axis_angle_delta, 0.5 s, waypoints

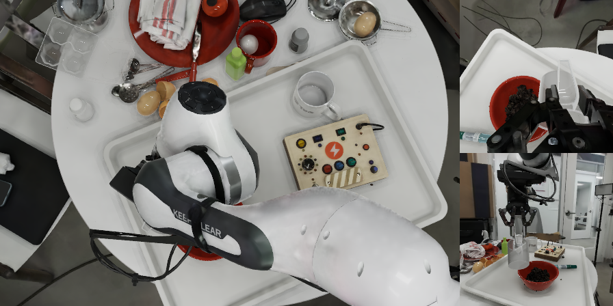R 546 179 218, -25 37 -89, 83 56 0, 26. Camera 406 96 1305, 17 -7 -98, -34 -94 0

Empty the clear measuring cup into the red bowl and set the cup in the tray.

position: 2.2 1.9 -1.9; rotation: -0.83 -0.56 0.05 27.2; gripper: 0.0
